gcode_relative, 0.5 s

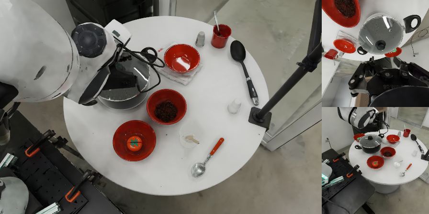R 525 83 250, 37 40 -84, -73 68 0, 73. Camera 248 -368 871, 34 30 -89, 64 -77 -1

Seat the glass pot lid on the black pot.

G91 G1 X0.1 Y0.6 Z0.2 A0.0 B0.0 C0.0 S71.7
